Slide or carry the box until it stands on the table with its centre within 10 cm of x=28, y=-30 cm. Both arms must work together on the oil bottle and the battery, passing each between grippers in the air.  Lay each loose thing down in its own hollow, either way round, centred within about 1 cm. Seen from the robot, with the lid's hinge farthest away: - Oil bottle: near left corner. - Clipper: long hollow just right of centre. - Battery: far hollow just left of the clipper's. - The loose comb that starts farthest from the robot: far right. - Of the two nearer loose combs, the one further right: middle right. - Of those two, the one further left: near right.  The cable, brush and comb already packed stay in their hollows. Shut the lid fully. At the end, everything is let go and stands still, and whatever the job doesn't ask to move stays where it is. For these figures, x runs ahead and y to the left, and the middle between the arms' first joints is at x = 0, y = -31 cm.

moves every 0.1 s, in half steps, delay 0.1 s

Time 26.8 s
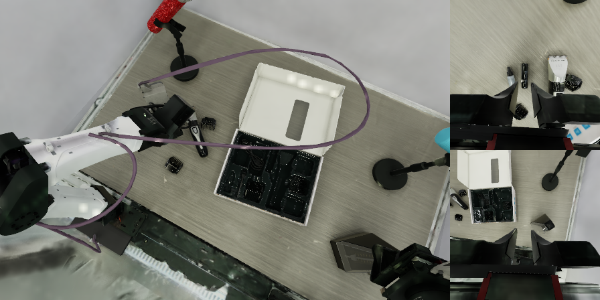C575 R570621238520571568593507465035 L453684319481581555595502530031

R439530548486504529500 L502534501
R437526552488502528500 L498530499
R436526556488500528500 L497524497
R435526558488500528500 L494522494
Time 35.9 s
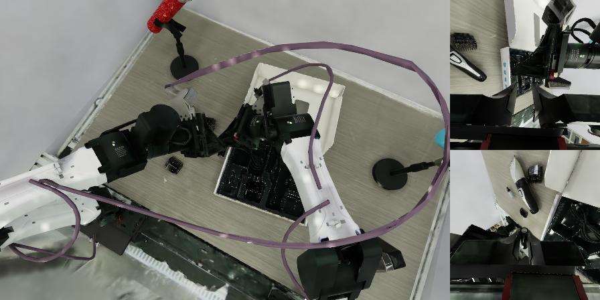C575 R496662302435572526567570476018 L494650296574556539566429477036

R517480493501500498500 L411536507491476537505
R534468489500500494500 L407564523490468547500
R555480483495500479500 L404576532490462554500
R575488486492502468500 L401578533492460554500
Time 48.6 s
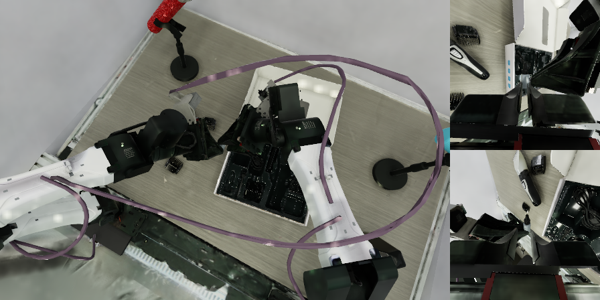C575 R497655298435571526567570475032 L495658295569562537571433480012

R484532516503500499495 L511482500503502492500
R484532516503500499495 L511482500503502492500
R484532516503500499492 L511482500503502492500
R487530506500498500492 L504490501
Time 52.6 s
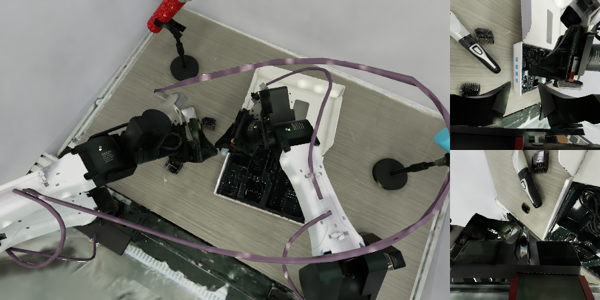C575 R494659297434572524567570475013 L484656294564565540576440477067

R531506473499502461500 L452526473516532533500
R521516469501502449500 L454524475516532533500
R518528466498502444500 L453524477517532531500
R513536464497500442500 L454522480517532531500
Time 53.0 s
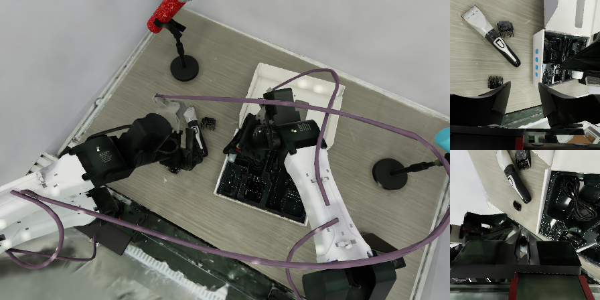C575 R499660292445581522575559470013 L474664293550577539586462466067

R517538464498500440500 L456524480517532529500
R524536468498502440500 L460522482517532529500
R526532473499502442500 L468518482517530525500
R526524481502504452500 L482506485514526515500
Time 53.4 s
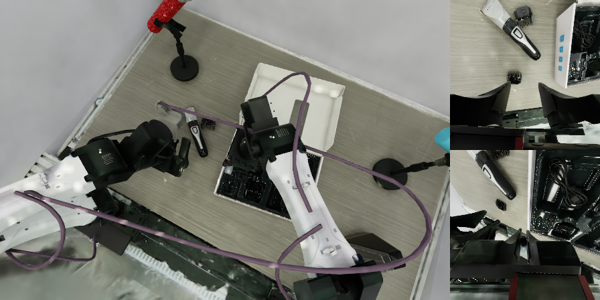C575 R500666285466593516588537470013 L463672292535584540588485455067

R522520485501504456500 L493500485511524510500
R521518488501506460500 L501496485509522505500
R519518488501506462500 L505496485508520503500
R515518493501506466500 L510496484506518500500
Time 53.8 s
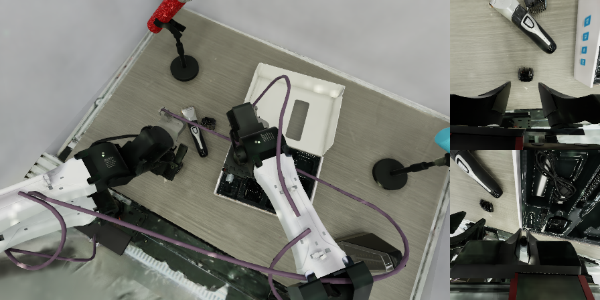C575 R501668281482597513593521470013 L457676292526587543586500449067

R515518495502504469500 L518490485504514495500
R514518496502504471500 L526484486502512488500
R514520496502504471500 L532480488499510485500
R512524496500504470500 L532480486498510482500
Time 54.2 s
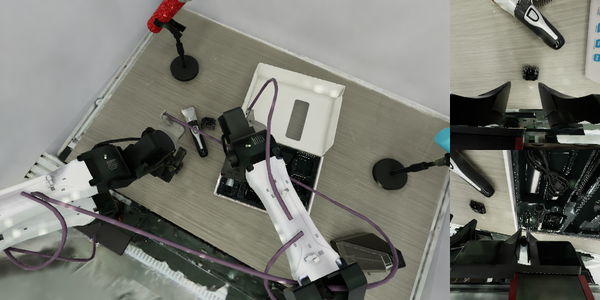C575 R503669278492599513595512470013 L454677292521587545584507446067

R511524498501504473500 L535480485498510482500
R509522503502504477500 L535480485498510482500
R508520507502504482500 L532482486497508484500
R507520509502504484500 L527486488496506486500
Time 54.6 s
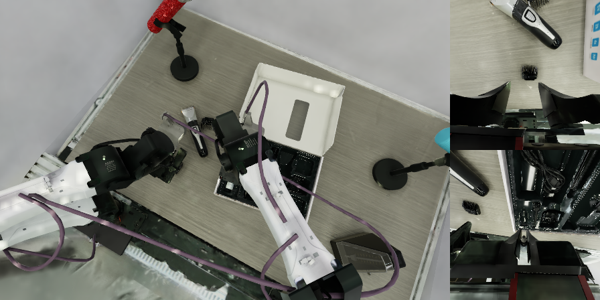C575 R503670276498599512595506469013 L455676291523586545583506445067

R507520511501504485500 L521488495498502489500
R505520510501502485500 L517490500499500491500
R503518510502502488500 L514490503500500494500
R504514506501502492500 L511490506502498494500
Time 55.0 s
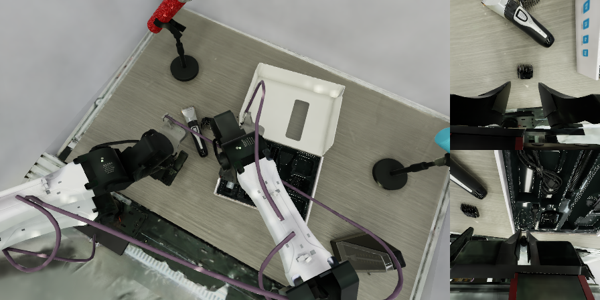C575 R503671277502599513595502468013 L457676289528587542581502442067

R505506504 L511492506
R503502503 L508492507
L504496506
L501498504
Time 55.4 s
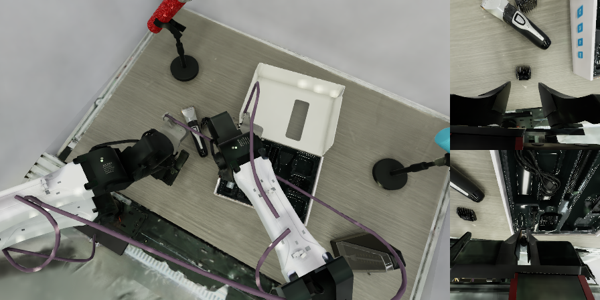C575 R504672277506599513595499468013 L458675290530586542582500442067

hold
L497502503
L497502503
L497502503
L496502501
L497502501
L497502501
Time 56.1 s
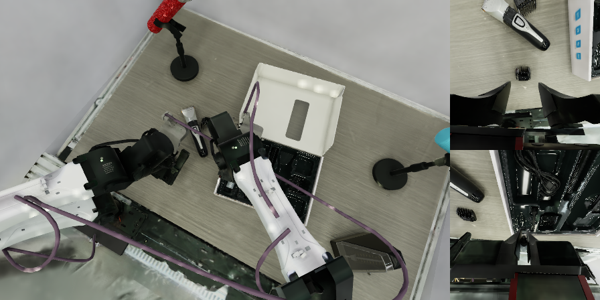C575 R504672277506599513595499468013 L459675290530585543582500442067

hold
hold
hold
R496508499492498504500 L499518504
R493518495485498505500 L499532510500498500500
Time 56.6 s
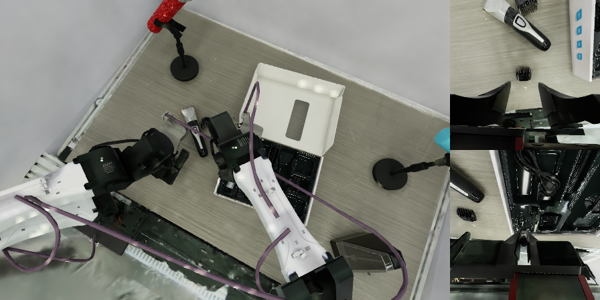C575 R504672277506599513595499468013 L459675290530585543582500443067

R492524493478498509500 L499550515
R493528485471496509500 L493566513499496502500
R500524483476498507500 L492568510
R504520482484496503500 L496562505
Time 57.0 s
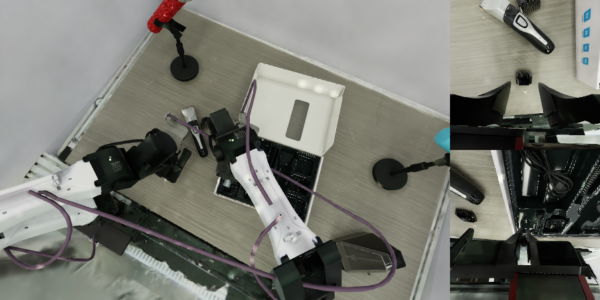C575 R501676278502600506595500468013 L459679292529585544583500444067

R504512482491496501514 L499550504
R503508484496496501500 L497542503
R506508483494496500500 L495530502
R506508483494496500493 L494526500
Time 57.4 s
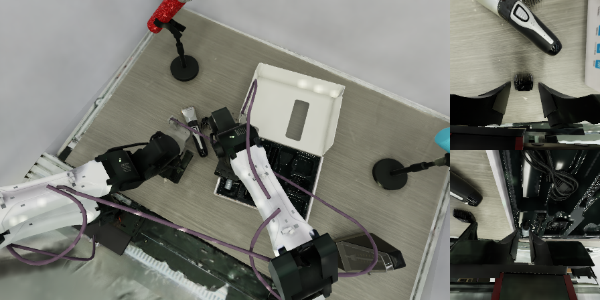C575 R501679278500600502595500467026 L460687292529585544583500445067

R506506483494496500493 L490520499499502502495
R507506486494496500493 L489520496497502503495
R507506486494496498500 L485518495496502505493
R507506486 L485518495496502505493
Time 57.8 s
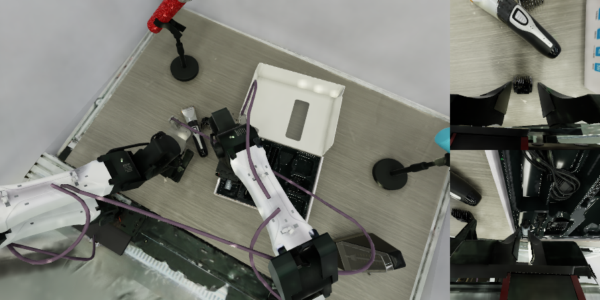C575 R501679277500600501595500468019 L461687293530584545584499445062

R506504489 L486516493496502505493
R505500493 L486516493496504505493
R503496499 L486516491496504505493
R502496501 L490512492497502503493
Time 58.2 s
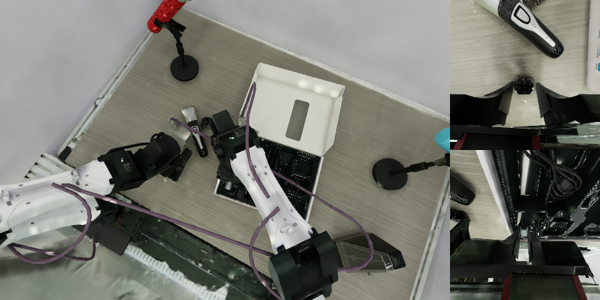C575 R502680276501600499595499469018 L460688293529585545584500445053

R500496500 L496506494497502501493
R500496500 L501502498500502500493
L501500498500500500493
L501500498500500500493
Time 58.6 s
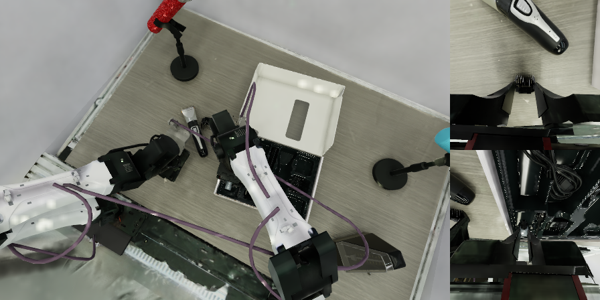C575 R502680276501600499595499469018 L459690293529585543583501444046

R500498500502500501504 L501500498500500500495
L501500498500500500506
R500498500502500501506
hold
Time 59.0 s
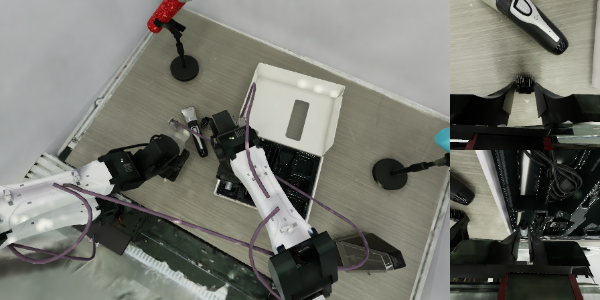C575 R502680276501600499595499469021 L459690293529585543583501444046

R502496501502500501505
hold
hold
R499496504
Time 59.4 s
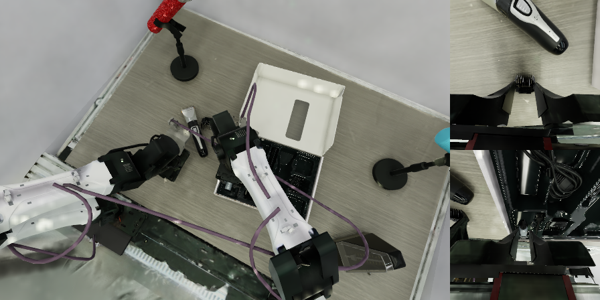C575 R502680275501600499595499469026 L459690293529585543583501444046

R501472503 L503476499
R501448503 L503452497
R518432491507502498513 L520430492500506500500
R536420483514502496513 L540412489501512498500
R556424469519504494510 L557414484501520498500
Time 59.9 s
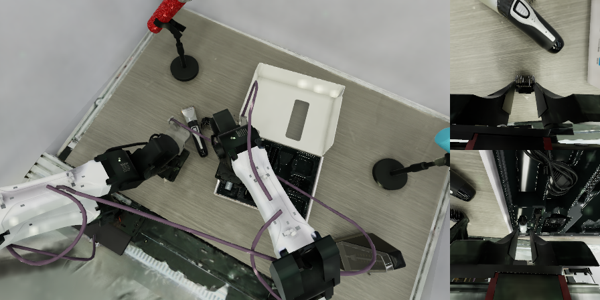C575 R503676275500600500595500469034 L460685292529586543582501443046

R570438459520504490500 L555424477499522502500
R573456462521504488500 L554436472499524504500
R569466471522504486500 L557442469498526506500
R567470477524502487500 L564446469499528504500
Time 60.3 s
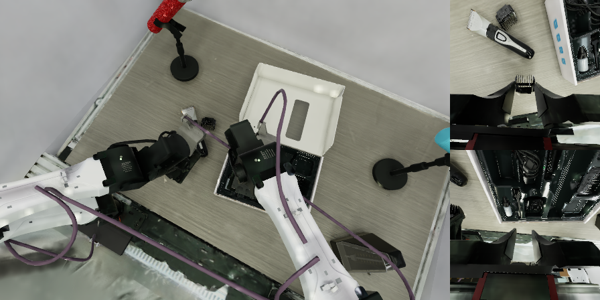C575 R513665266504600509594500466039 L470674289536584540575500433046

R567468479525502488500 L570450469499530504500
R569466478525502488500 L574458469499534504500
R569464478525502488500 L578466466499536504500
R569464480524502487500 L582474465499540502500
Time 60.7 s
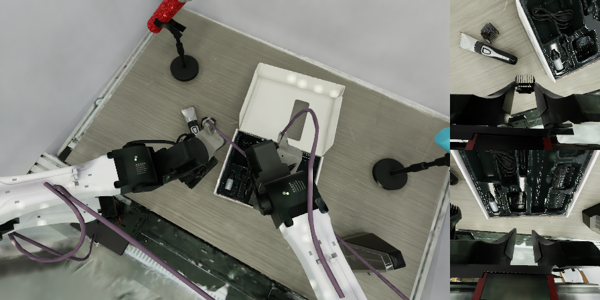C575 R523659260508598519594499465039 L481668285540585534565500424046

R569466478524502487500 L585480464499540502500
R569466478522502486500 L587482465500542500500
R570468476522502486500 L590482466501542498500
R570466476522502485500 L595480465501542496500
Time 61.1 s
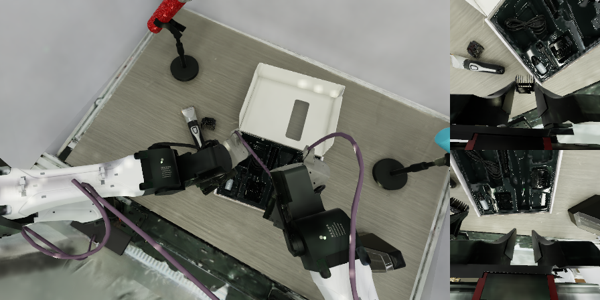C575 R534652253512594530593500463039 L492668280542587526550501414046

R570468476522502485500 L599478465502542494500
R570466476522502485500 L604478464501542492500
R571464478520502486500 L604478464501544492500
R571464478520502486500 L604478464501544492500
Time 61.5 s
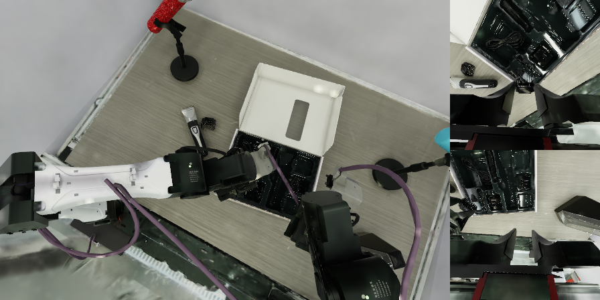C575 R544646246517590541592501460039 L505668276545588517534501406046

R571466478518502485500 L604478464501544492500
R568468475518500485500 L601478461501544492500
R568466475518500485500 L597480460500544494500
R568466475518498485500 L593484458499546496500
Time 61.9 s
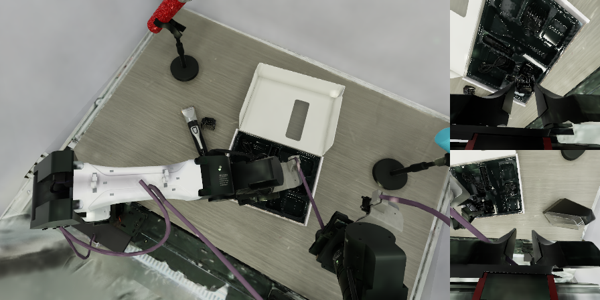C575 R555639240524583550590501457039 L520668272549587509516501401046

R565466478517496487500 L589488457499546497500
R562466481517494489500 L585496456498546499500
R558464486516492491500 L579500456498544499500
R537474502513488494500 L553498464497534501500
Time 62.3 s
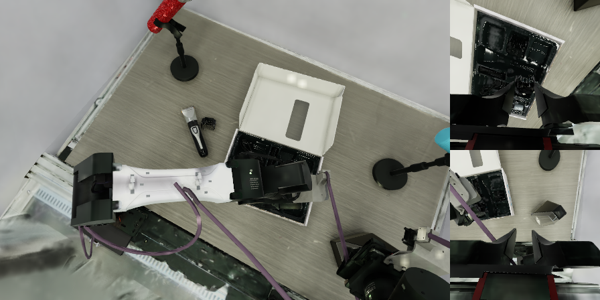C575 R567633231532576557587499451039 L535668267552586500498501400046

R531476509513486494500 L544498465497532501500
R529474514513484494500 L537494468497530501500
R531472513515486495500 L543492468498528499500
R531474515513490494500 L536496470498526499500
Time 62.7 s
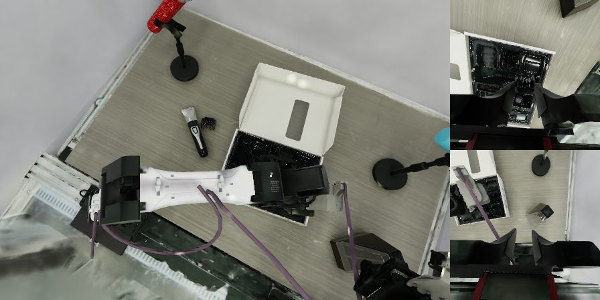C575 R573630227535572560587499451039 L542670264551586493486501401046

R522472521513486494500 L527498471497522501500
R519474526512486496500 L522496474497520501500
R520472526512488496500 L521492476498518499500
R521470524512490496500 L519490477498518499500
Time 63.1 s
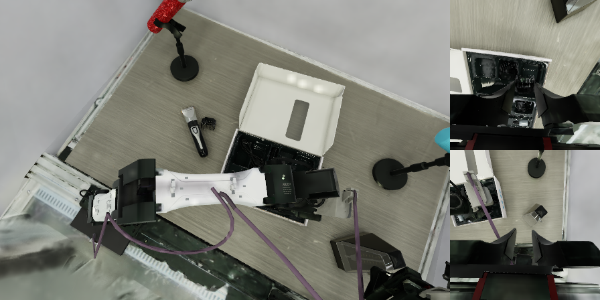C575 R576629224535570562587499451039 L547672263550586490479501402046

R521468524513490494500 L517492476497518501500
R521468524515490495500 L519492477497516501500
R521466524515492495500 L517492476497516501500
R519466526513492494500 L508494477497512501500
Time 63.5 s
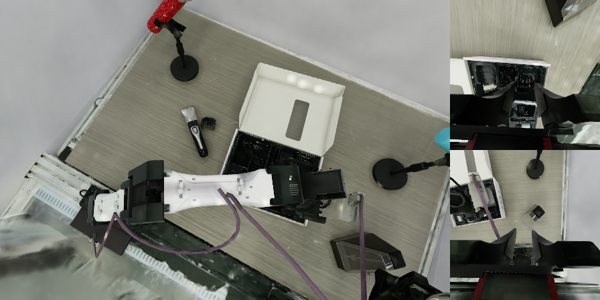C575 R577629223535569563587500451039 L550672262550586488474501403046

R513468528511490493500 L503492480497512501500
R513468530511490493500 L500490483496510499500
R513468528511492493500 L502488484496508499500
R513470528511494493500 L502488484496508499500
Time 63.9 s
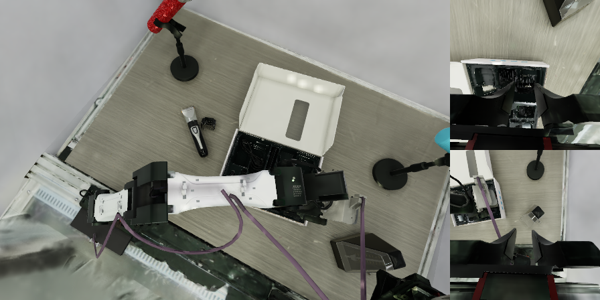C575 R578629223535569564588500452039 L551672261549586487472501404046

R514470526511494493500 L503488486496508499500
R515472524510496495500 L503488486496506499500
R510480519508496496500 L503490491
R507490511 L500496494
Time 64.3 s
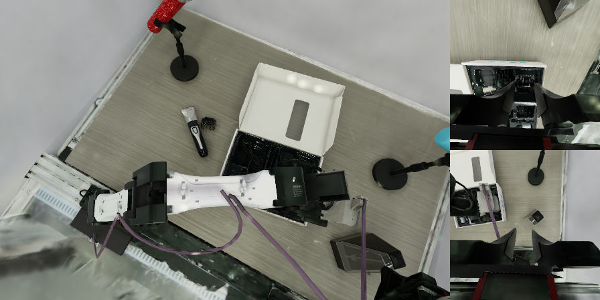C575 R579626226535566567589500454039 L551671260549586485470500405046

R501498504
hold
hold
R499502497
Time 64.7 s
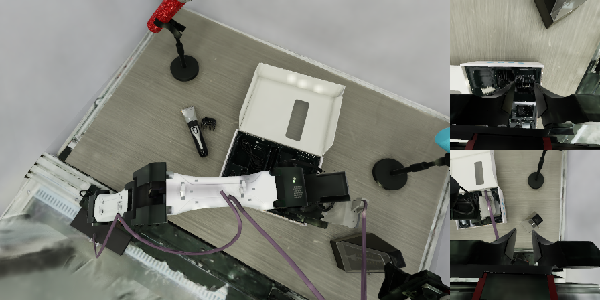C575 R580625227535564568589500455039 L551671259549586483469499405046

R499502497
R499502497
hold
R499502497
R499502497
R499502497
R501502496
R501504496
R501504498
R499504497 L501514496
R499504497 L500526494
L500534494
L500542494
L499534496
L503524497
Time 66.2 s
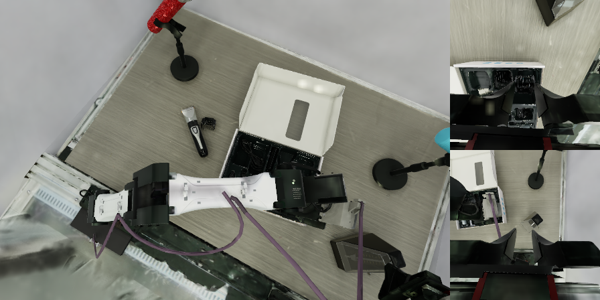C575 R580624227535564569589500455039 L550674258548586483469499405046

L501520498
L501516498
L499516497502498501514
L497516497502498501510
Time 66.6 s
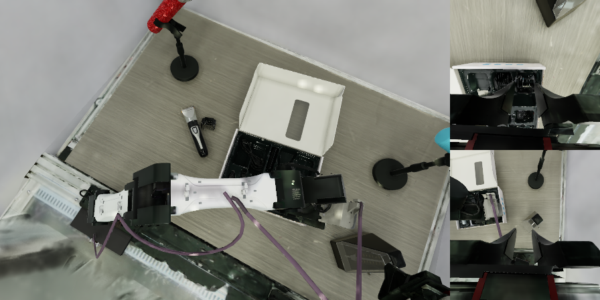C575 R579625227535564568589500455039 L551675258549586483469499405047

L497516497502498501507
L496512499
hold
L503496503
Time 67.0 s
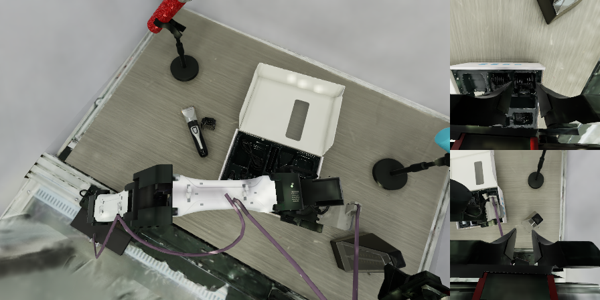C575 R579625227535564568589500455039 L551677258548586484468500405056

L501496503
L499470502
L497446503
L480434514495484507495
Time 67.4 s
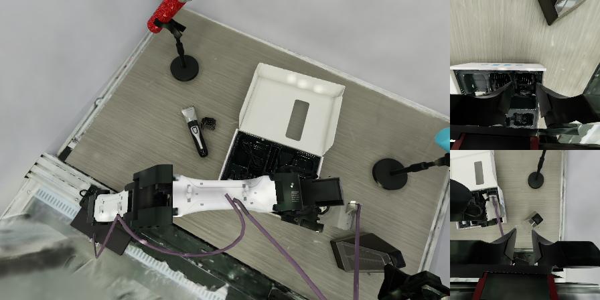C575 R579625227535564568589500455039 L551677258549586484469500405056

L465428528494470511495
L441448541493458521495
L426458548491450525500
L422450560493444521500
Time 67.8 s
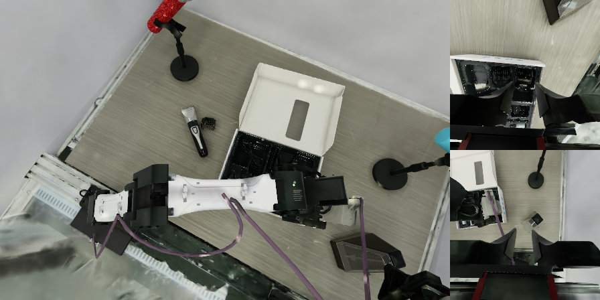C575 R579625227535564568589500455039 L548674259545589488479497402051

L422444566494440517500
L417448566495438513500
L419456563498438512500
L417464560498438512500
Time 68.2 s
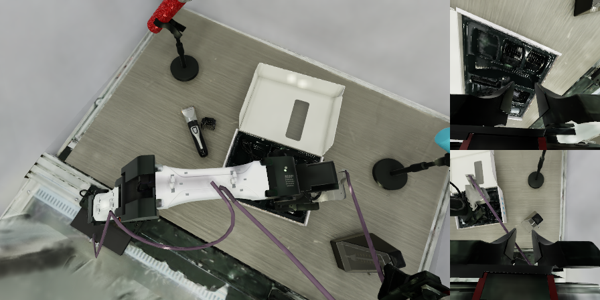C575 R579625227535564568589500455039 L539671267539592497507494400050

L422466560501438509500
L424468560502436507500
L423468562504436506500
L428468561505436504500
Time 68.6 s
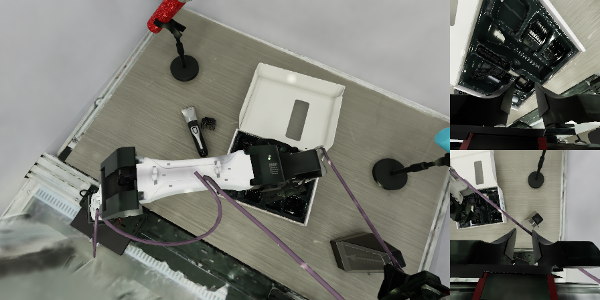C575 R579625227535564568589500455039 L528670274533594506534494406050

L427468563506436502500
L427470563506436502500
L425470563508436503500
L427470563508434503500
